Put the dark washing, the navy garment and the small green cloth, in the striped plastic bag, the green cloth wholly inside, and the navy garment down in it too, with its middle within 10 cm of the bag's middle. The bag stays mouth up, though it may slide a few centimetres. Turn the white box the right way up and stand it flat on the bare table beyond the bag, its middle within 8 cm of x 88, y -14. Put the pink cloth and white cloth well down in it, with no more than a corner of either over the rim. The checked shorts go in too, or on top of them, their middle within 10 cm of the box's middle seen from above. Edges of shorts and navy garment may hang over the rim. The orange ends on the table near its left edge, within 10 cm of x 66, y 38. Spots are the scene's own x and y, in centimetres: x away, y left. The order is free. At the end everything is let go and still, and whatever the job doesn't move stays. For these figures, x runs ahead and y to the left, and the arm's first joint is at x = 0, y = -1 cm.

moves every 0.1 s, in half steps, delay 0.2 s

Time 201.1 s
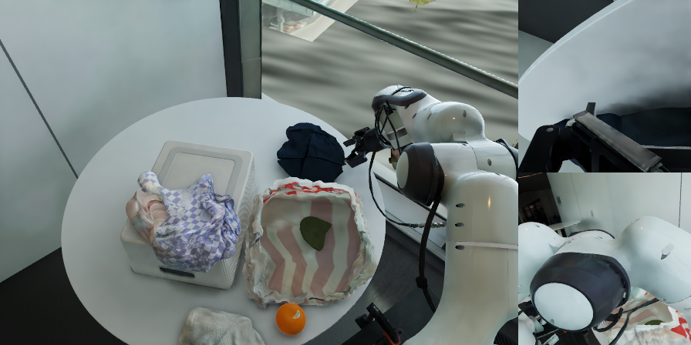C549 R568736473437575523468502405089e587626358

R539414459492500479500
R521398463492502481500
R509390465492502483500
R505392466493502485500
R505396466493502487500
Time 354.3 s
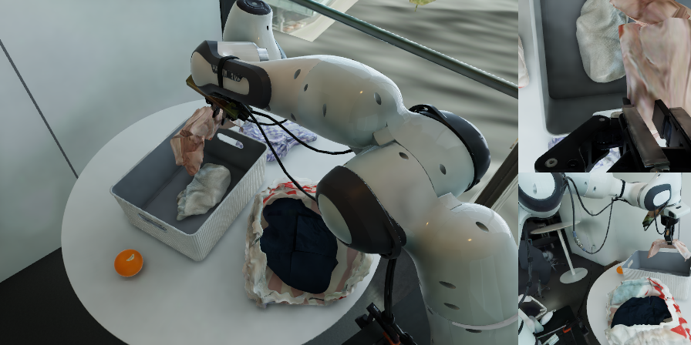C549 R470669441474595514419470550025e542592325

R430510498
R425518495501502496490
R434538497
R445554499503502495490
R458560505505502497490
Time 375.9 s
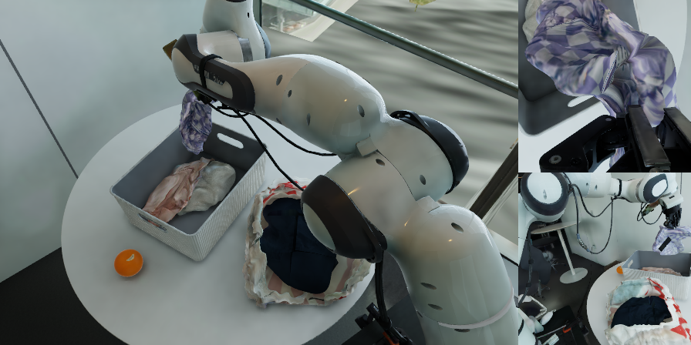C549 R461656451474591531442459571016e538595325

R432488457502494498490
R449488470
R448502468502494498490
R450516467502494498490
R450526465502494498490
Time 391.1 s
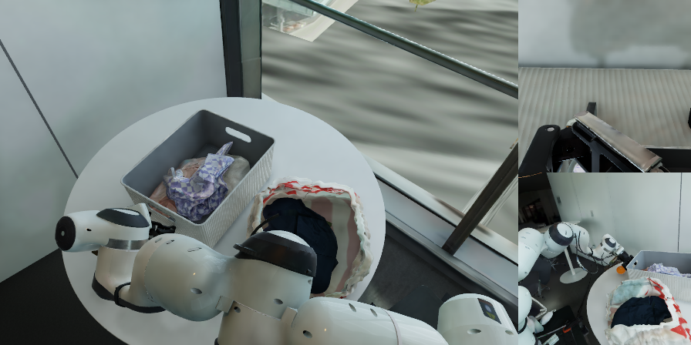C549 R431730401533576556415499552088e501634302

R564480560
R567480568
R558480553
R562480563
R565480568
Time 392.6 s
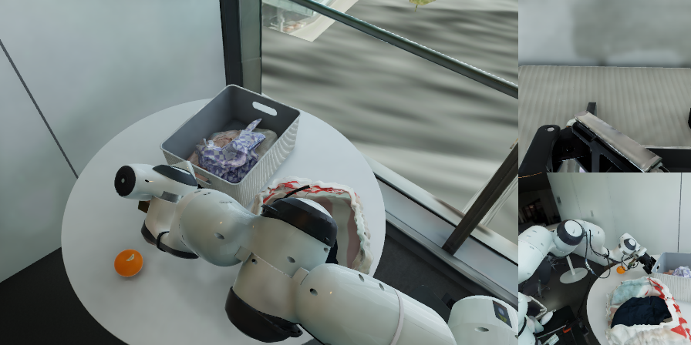C549 R453729434533576556415499553088e508633317

R544490562503498495500
R539492559503498495500
R536494556
R530496547
R525496542
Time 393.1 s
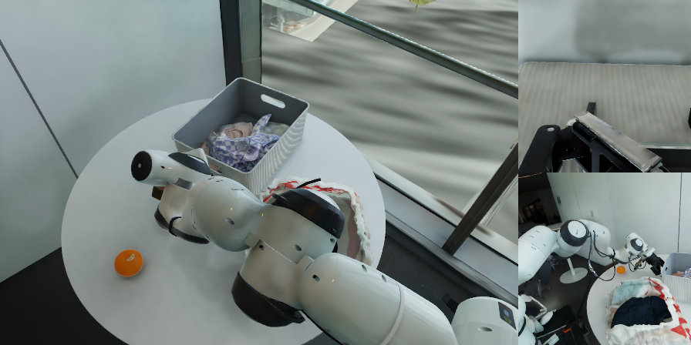C549 R461728444534576555415500553088e510634322

R522496536
R519496533
R518498529
R516498527
R516498527
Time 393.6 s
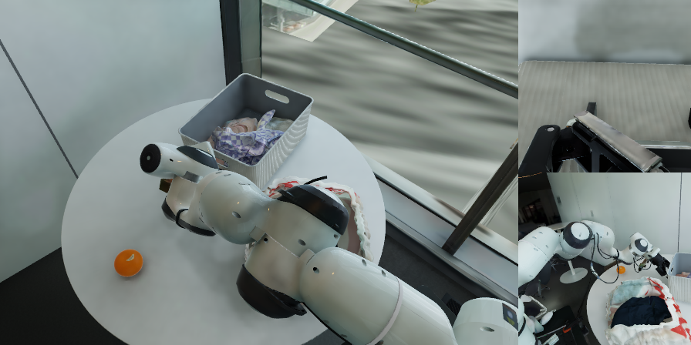C549 R465728450534575556415500552088e512636326

R515498525
R515498523
R512498518
R509498512
R508500509
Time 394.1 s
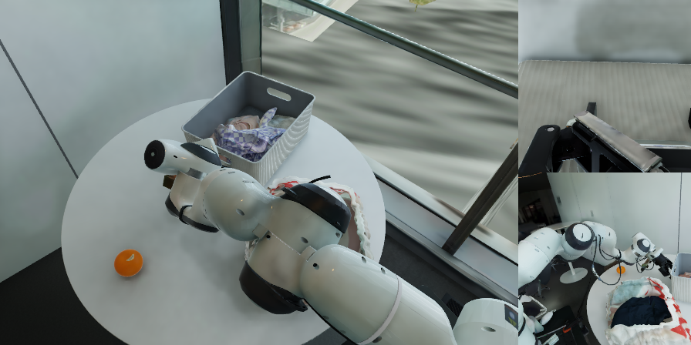C549 R467728453534575556415500552088e513637327

R506500507
R506500507
R506500507
R506500507
R505498505
R505498503
hold
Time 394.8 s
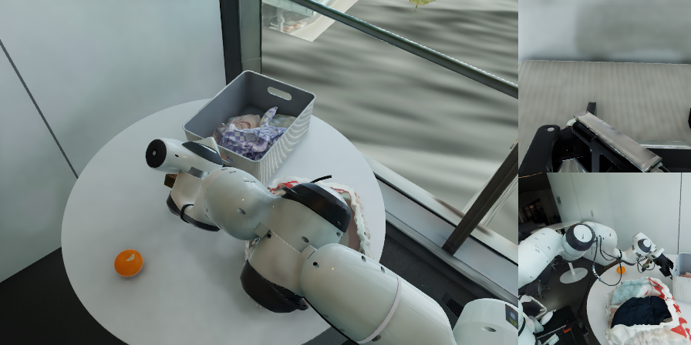C549 R467728454534575556415500552088e514638328

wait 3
R490490480
R478482462
R460464433
R446444405
R450412396
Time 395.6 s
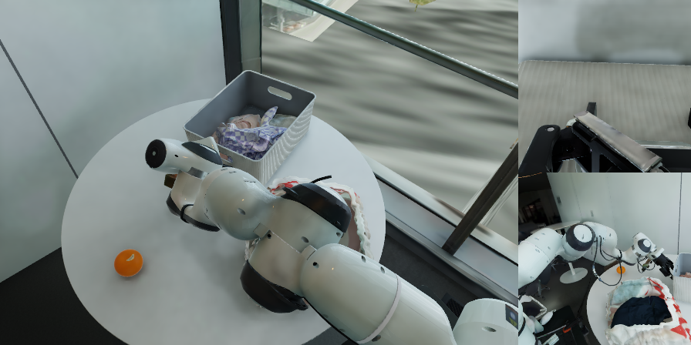C549 R466728453534575557414500551088e513637327

R464388395500508500500
R483370406498510498500
R495362415498510498500
R500364420496508499500
R500368422496506499500
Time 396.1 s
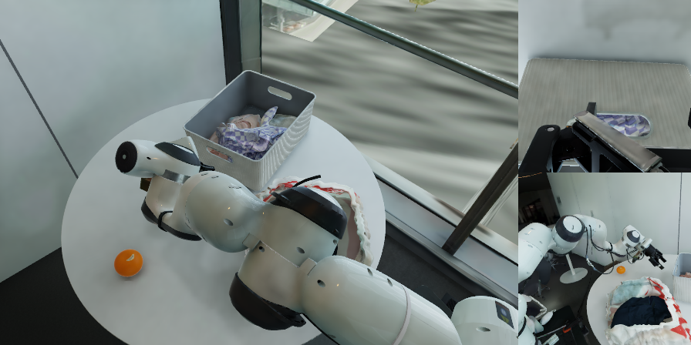C549 R454712441533574559413499549088e510628318

R501388428496506499500
R504406432496504499500
R509442445495504497500
R516472458495504497500
R520492467495504497500
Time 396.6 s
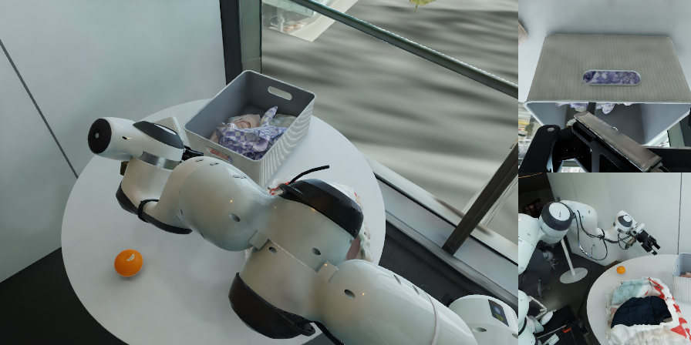C549 R450690433533574559414498551088e511615312

R519500474495504497500
R517498476495504497500
R515494474
R512492477
R508492480
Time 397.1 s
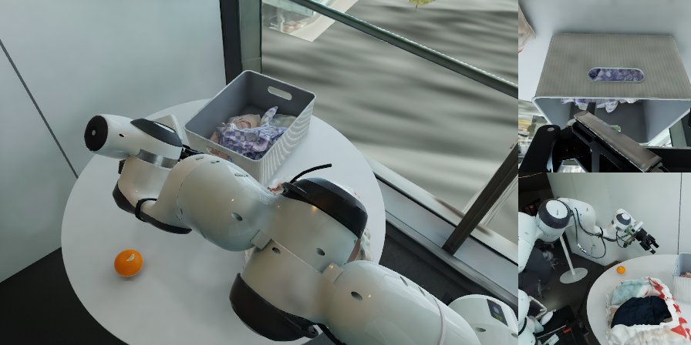C549 R451688431534574558414499552088e512613310

R505494487
R503498495
hold
R501502504
R499502504
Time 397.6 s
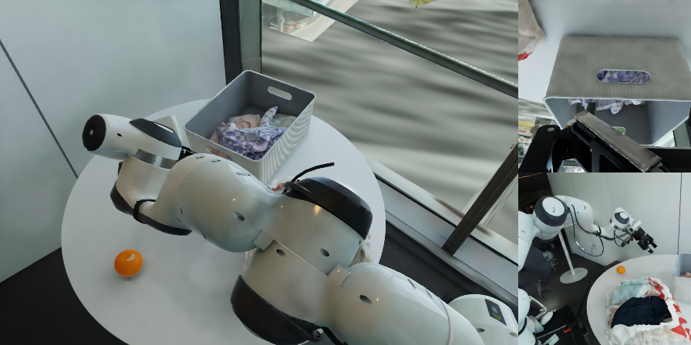C549 R452687428535575556415500552088e513610308

R497502505
R495502505
R495502505
R495502505
R495502505
R495502505
R495502505
R495502505
R495502505
R495500505
R497502505
R497502505
R499502504
hold
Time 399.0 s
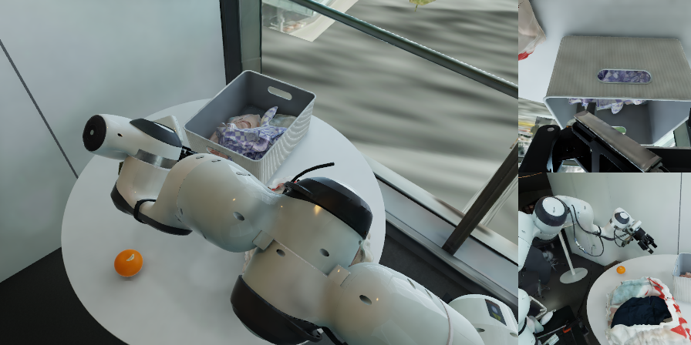C549 R452687428535575556415501552088e513611308

hold
hold
hold
hold
hold
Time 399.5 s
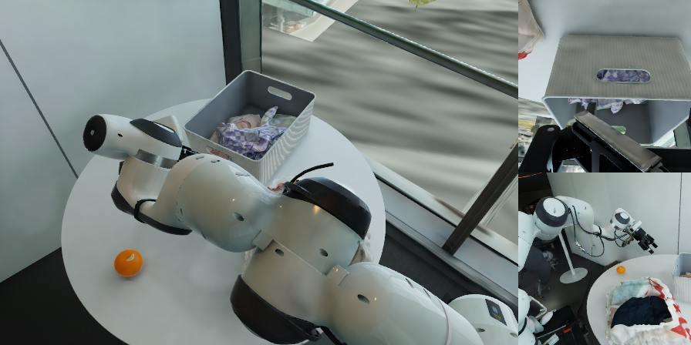C549 R452687429535574557415500553088e512611309

hold
hold
hold
hold
hold
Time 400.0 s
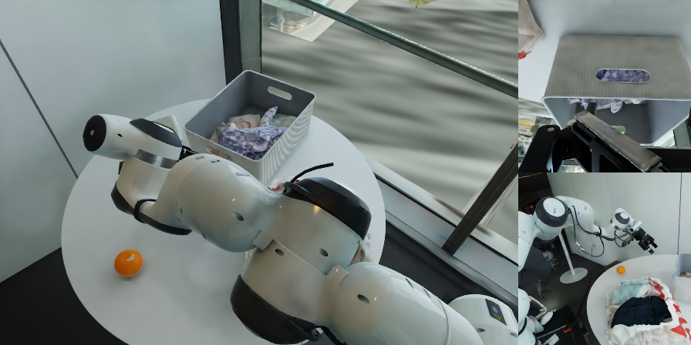C549 R452687429535574557415500552088e512611309

hold
hold
hold
hold
hold
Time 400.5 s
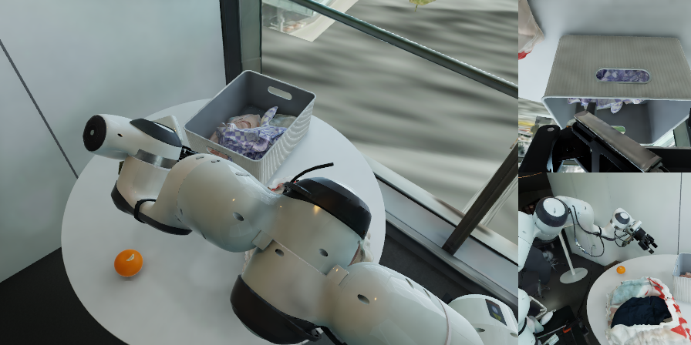C549 R452687429535574557415500552088e512611309

done
